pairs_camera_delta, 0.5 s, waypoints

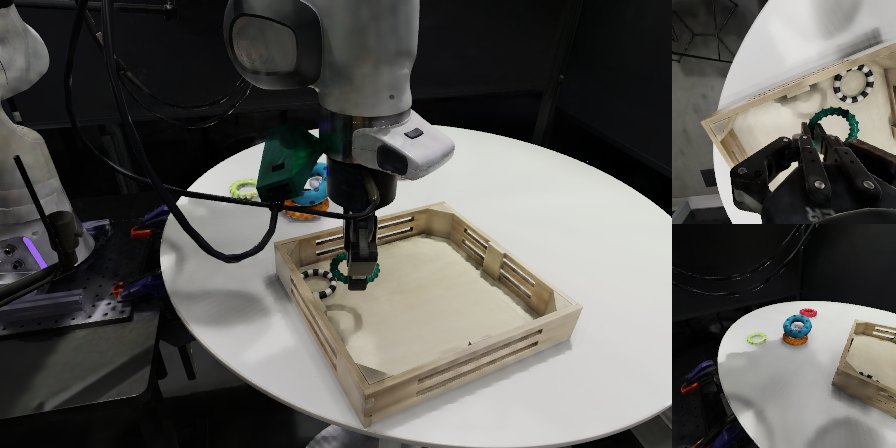R 25 64 554, -2 84 55, -3 -55 84, 12. Camera 434, 1 -84 -54

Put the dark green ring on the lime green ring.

position x=-98 y=-97 z=+133 rotation rx=-0.1 ry=+0.2 rz=-0.2 grip=-12
